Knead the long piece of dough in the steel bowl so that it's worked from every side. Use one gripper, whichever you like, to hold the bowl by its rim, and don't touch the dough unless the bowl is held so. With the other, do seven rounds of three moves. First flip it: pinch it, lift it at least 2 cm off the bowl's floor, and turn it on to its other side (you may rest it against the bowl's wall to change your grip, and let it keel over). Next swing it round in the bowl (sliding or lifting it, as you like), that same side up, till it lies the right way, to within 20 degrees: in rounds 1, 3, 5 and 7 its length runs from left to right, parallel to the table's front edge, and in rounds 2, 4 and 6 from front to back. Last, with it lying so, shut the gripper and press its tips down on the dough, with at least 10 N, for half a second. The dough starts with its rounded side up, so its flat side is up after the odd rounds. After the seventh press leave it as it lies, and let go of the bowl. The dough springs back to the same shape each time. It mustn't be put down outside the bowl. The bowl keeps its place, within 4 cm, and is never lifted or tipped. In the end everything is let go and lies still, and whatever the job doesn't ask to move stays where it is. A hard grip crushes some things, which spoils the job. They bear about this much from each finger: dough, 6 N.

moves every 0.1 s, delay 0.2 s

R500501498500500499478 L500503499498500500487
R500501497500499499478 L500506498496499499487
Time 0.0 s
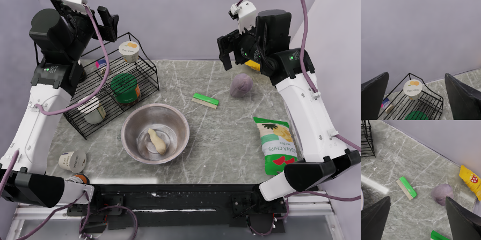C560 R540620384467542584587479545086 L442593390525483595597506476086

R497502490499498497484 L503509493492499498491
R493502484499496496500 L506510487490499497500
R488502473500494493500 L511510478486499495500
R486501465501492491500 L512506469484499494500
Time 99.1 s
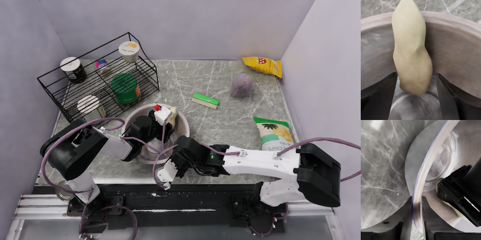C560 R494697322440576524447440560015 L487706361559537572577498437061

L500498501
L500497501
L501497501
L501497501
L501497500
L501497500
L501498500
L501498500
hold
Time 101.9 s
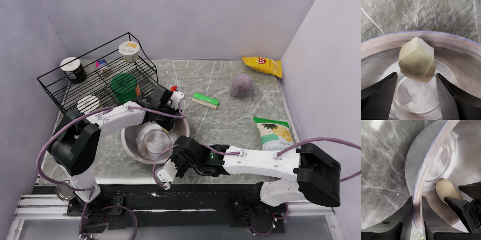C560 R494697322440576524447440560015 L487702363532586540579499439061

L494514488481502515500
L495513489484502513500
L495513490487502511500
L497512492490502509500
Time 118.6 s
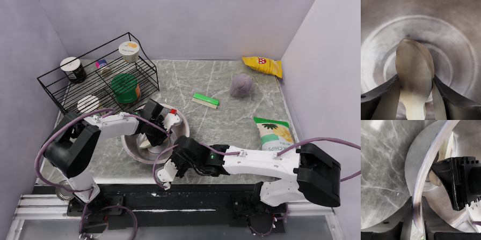C560 R494697322440576524447440560015 L478716347543589518544498410044

L506485496502530496500
L506487496501528497500
L505491496500524497500
L504493497499520498500
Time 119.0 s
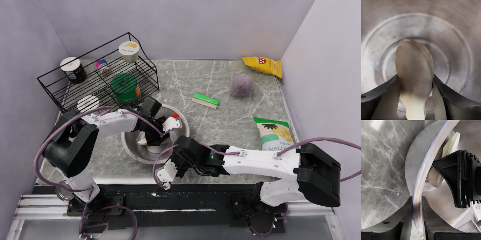C560 R494697322440576524447440560015 L478713346548587507515499401044

L504493497499515498500
L504493499499511498500
L504492499499507498500
L504493499499504498500
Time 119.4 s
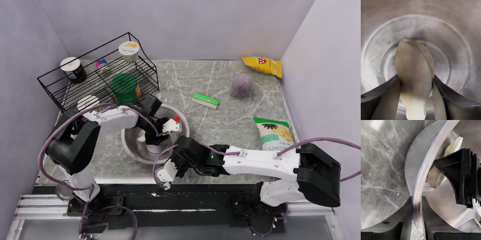C560 R494697322440576524447440560015 L478713346549587501503499400044

L503493499499503498500
L503493499499502498500
L504495501
L504497502500501498500
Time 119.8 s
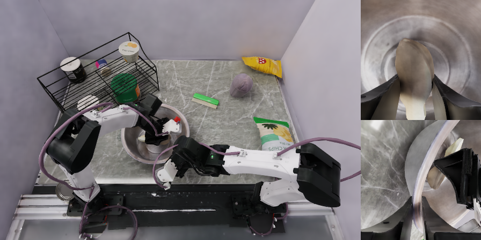C560 R494697322440576524447440560015 L479713346549587499500499400044

L502503502
L501509500
L500512499
L499513499
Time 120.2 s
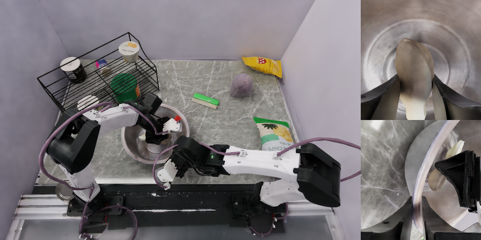C560 R494697322440576524447440560015 L479712346550586498499498400044

L499511498500500500515
L499509497500500500515
L499507498500499500512
L498507497
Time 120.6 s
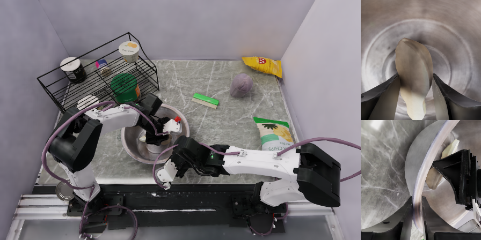C560 R494697322440576524447440560015 L480713347551586498499499400058

L498508497
L497508496
L496506495498499502500
L495503494497498503500
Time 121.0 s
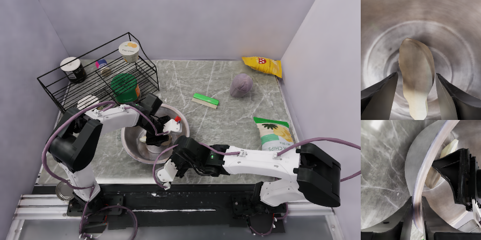C560 R494697322440576524447440560015 L480714347551586499498499400058

L495495495497497504500
L494489495497497506500
L494480495497496507500
L496471499499495508500
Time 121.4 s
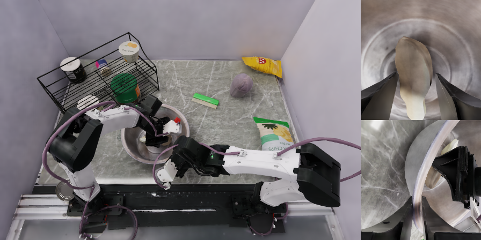C560 R494697322440576524447440560015 L479715345550587497499497400058

L498465502501495508500
L498463502502496507500
L499466500503497505500
L500470500504498504500
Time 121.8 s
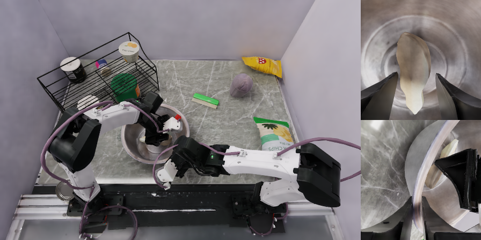C560 R494697322440576524447440560015 L479709346546589496502495400058

L499477499503498503500
L499482500503498503500
L499484500503498503500
L499485501503498502500
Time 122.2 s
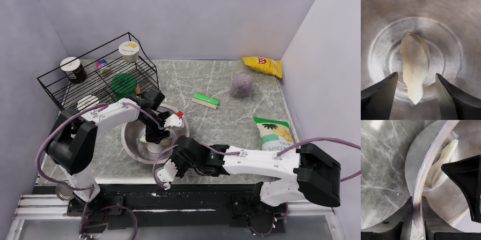C560 R494697322440576524447440560015 L479705346545589497503495400058

L500484502504499502500
L500484502504499502500
L501486502504499501500
L500490501
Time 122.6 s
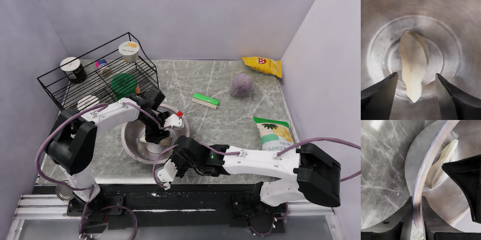C560 R494697322440576524447440560015 L479704346543590498504496400058

L499497500
L499501500
L500502500
L500502500
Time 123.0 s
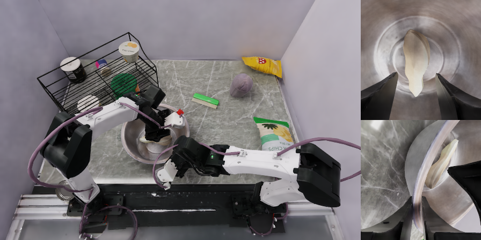C560 R494697322440576524447440560015 L479701346543590501505499400058

L501502500
L501502500
L501502500
L501502500
L501502500
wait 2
L500503500500500501460
L500504501500500502460
L501506501500501503460
